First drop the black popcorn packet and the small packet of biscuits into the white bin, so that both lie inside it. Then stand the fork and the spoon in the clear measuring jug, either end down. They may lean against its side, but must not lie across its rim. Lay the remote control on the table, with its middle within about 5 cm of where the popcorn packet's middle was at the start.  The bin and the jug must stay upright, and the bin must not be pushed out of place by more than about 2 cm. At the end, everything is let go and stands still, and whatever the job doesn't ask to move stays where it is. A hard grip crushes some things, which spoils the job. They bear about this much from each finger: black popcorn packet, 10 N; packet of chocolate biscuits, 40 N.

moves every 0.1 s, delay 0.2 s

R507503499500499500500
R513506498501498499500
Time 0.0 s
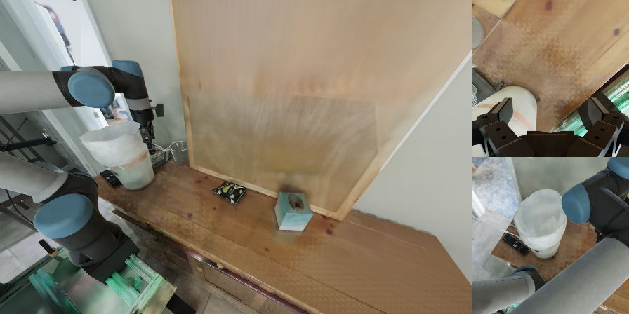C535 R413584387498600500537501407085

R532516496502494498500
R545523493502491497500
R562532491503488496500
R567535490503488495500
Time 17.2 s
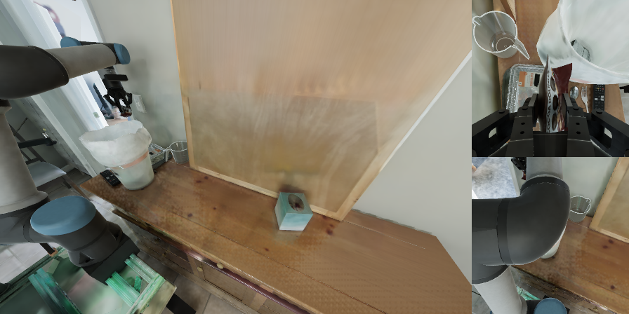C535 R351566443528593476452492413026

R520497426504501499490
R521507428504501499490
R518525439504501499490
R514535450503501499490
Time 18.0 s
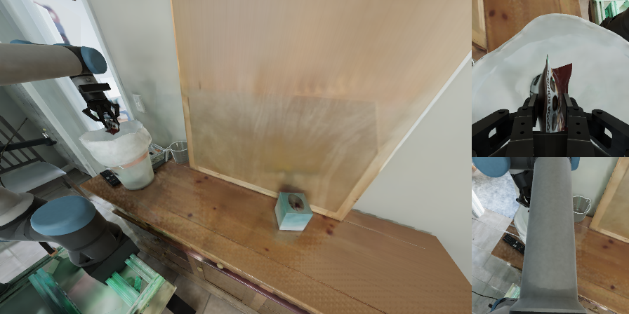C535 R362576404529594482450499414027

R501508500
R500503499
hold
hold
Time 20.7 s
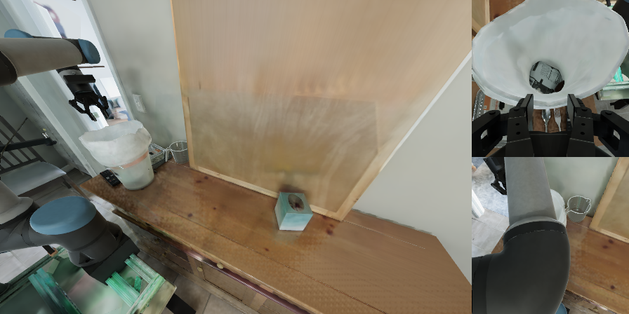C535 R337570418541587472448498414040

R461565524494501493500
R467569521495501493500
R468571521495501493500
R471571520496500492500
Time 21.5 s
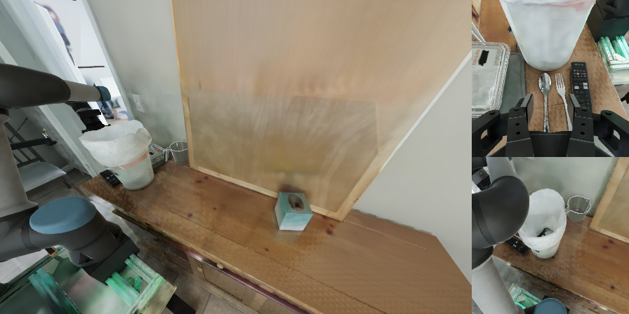C535 R313619434556573461446497416040

R482556515497499492500
R488538510498499494500
R491527507498499496500
R496511503
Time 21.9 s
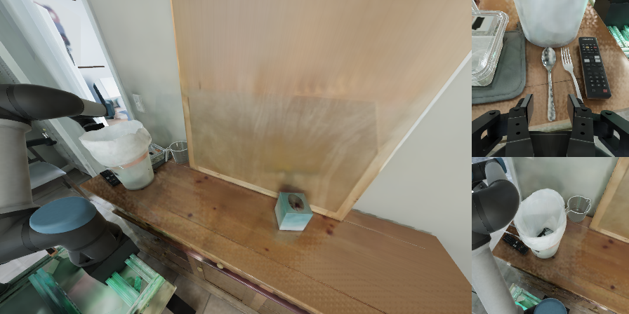C535 R306639440564565460447500415040

R498506501
hold
hold
hold
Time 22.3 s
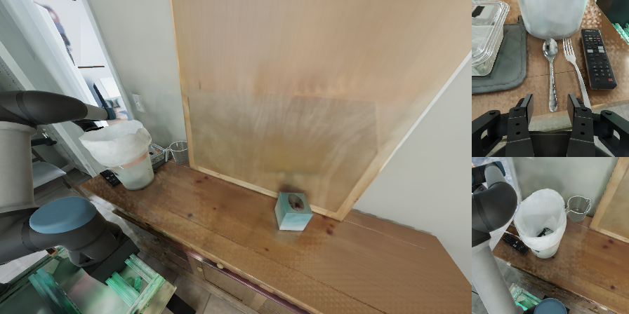C535 R305642440565564459447500415040

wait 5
R503503497
R507507495501499500500
R514515489501498501500
R520519486502497502500
R523521484501497503500
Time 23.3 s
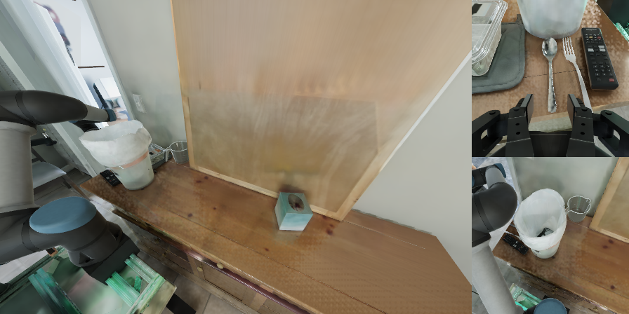C535 R307645438566564461448500414040

R522520486502498502500
R516515491
R511510494
R506504498
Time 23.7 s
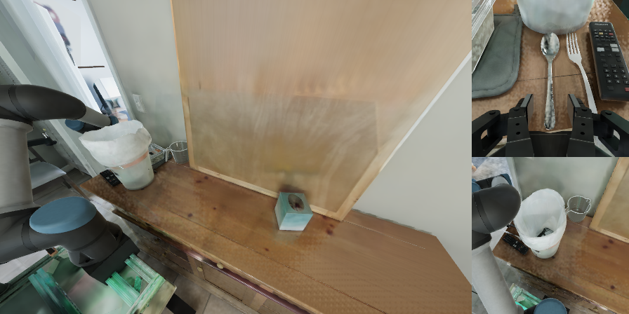C535 R314652434565566463451500413040

R504502498
R502499500
R502498500
R501497501
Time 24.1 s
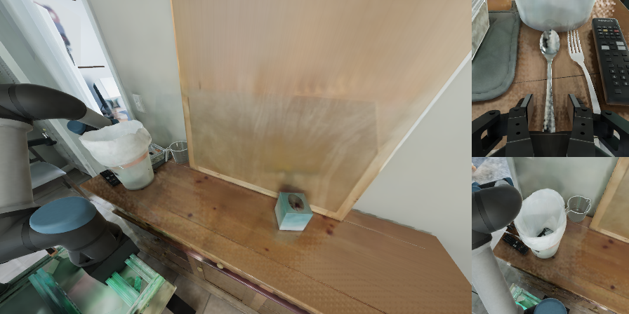C535 R316655432565566463451500413040

R501497501
R501497501
R501497501
R501498501
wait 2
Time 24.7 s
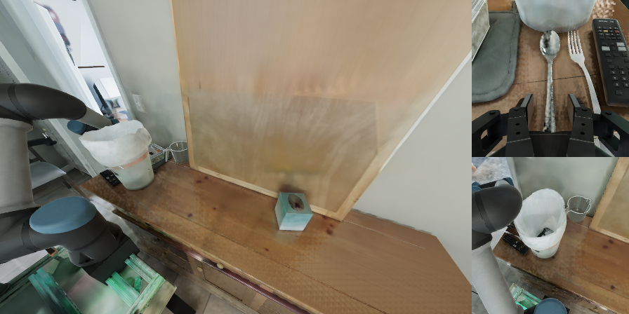C535 R316655432565567463451500413040

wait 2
R500499500500500500460
R499499501500500500460
R499499500500500500461
R499499501500500500476
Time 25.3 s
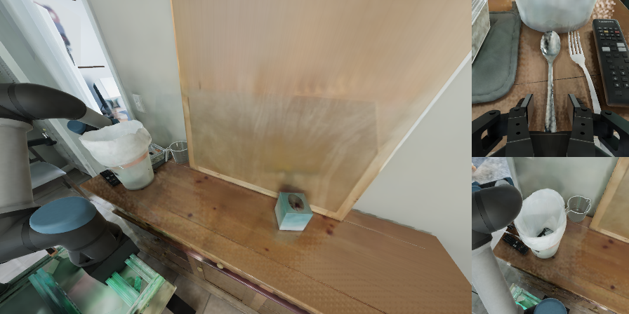C535 R316654432565567464451500413024

R500500500500500500490
R499500500500500500490
R500501500500500500490
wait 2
R496494502
R493488504500499501490
R489471510501498503490
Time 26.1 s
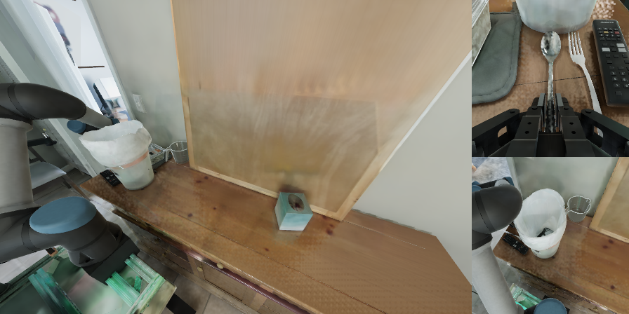C535 R316654433565567464451500413010

R488459515501498506490
R496441522503497511490
R507433524504495515490
R526430525506493518490
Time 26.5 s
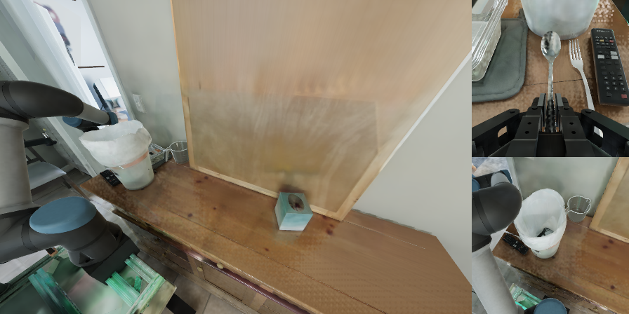C535 R313641437562571466453498412010

R537434524507492518490
R550443522508492518490
R554447520508492519490
R561454518508491519490
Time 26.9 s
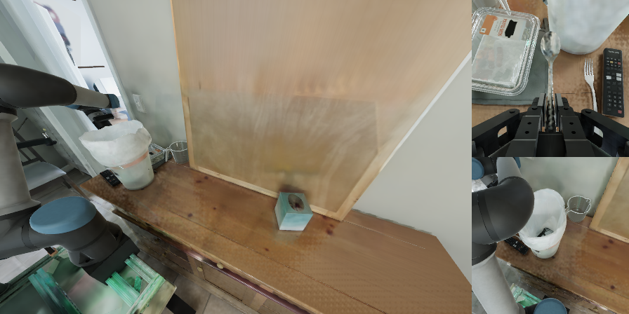C535 R324617446547586477462496408010

R563456518508490519490
R566461516509490518490
R567462516509490518490
R570468512510490519490
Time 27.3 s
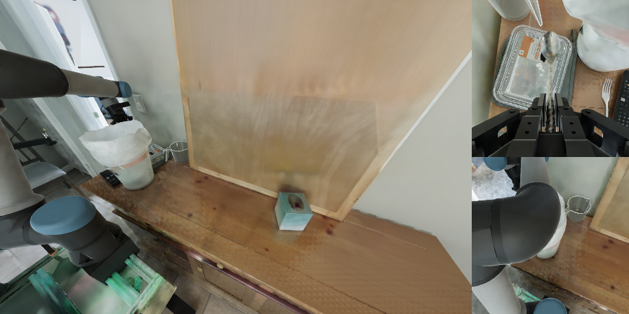C535 R346601453527596491474498403010

R572472509510490520490
R572486501510490520490
R570497497511490519490
R559519494509491517490
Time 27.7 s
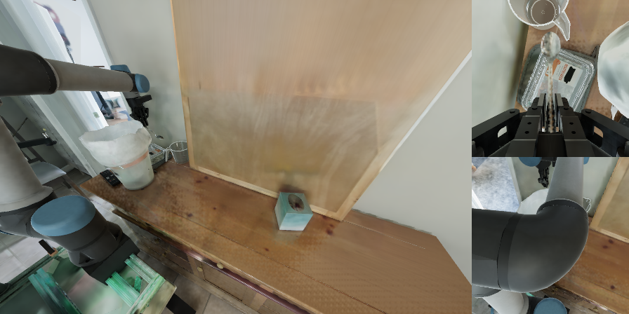C535 R372591457503600504486505401010

R549531495508492515490
R535549495504495511490
R528558496503497507490
R519556496501499503490
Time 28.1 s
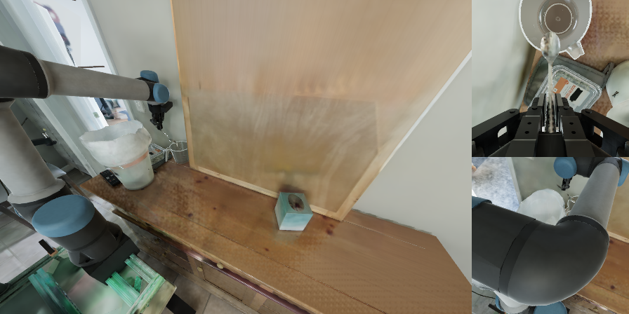C535 R391600456483597514495513401010

R516547496
R511534497
R508528497
R505519498
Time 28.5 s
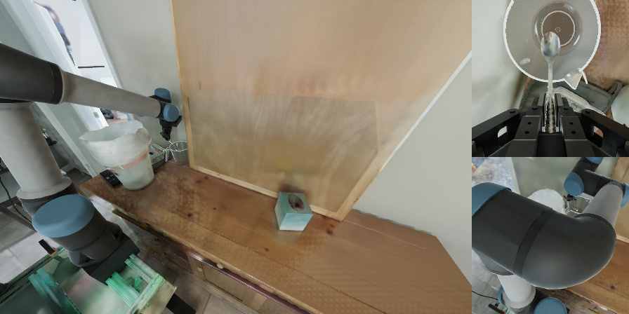C535 R397617455480597515495514401010

R503514498
R501508499
R500505499
R500503499
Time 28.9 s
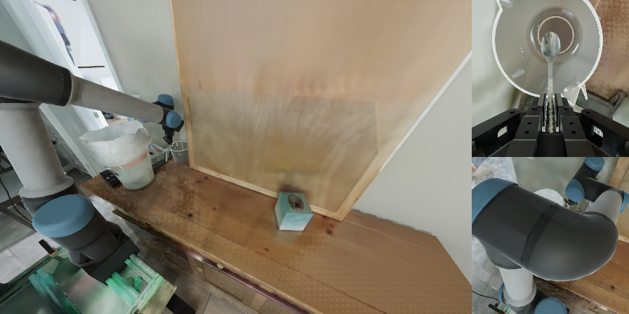C535 R399622454480597515495514401010

R500503499
R500502500
hold
hold
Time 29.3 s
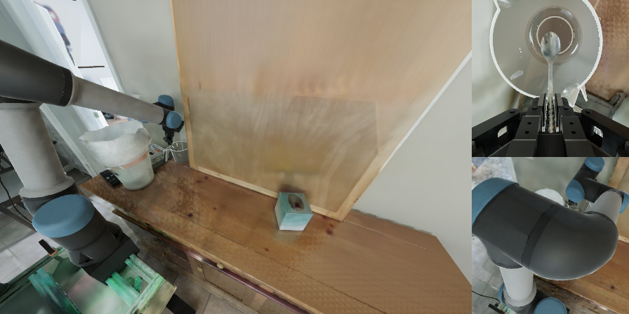C535 R399622454480597515495514401010

R500499500500500500514
R500499500500500500513
R500499500500500500513
R500499500500500500506
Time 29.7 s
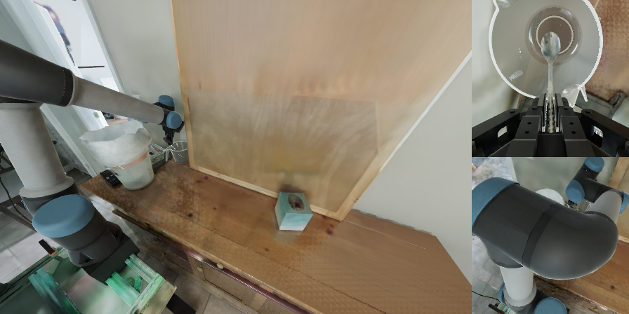C535 R399623454480597514495514401018

hold
hold
R500491501499501498500
R499484501499501497500
